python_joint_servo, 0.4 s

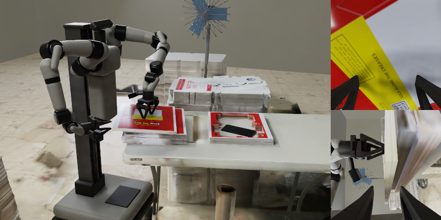R joints -38 108 -96 -106 109 18 -82, 173 -291 84, 60 80 -5, -7 -2 -100, 34. L joints -81 16 -85 -102 -16 -19 -71, 296 -108 86, -5 0 -100, 15 99 -1, 72. Camera 947 -1660 726, -32 88 -34, 94 34 0
right.servo_j([-0.669, 1.877, -1.667, -1.844, 1.908, 0.316, -1.431])
right.gripper.move(0.034)
left.servo_j([-1.419, 0.284, -1.481, -1.785, -0.272, -0.332, -1.235])
left.gripper.move(0.072)

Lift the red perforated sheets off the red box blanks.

right.servo_j([-0.680, 1.843, -1.663, -1.914, 1.953, 0.288, -1.329])
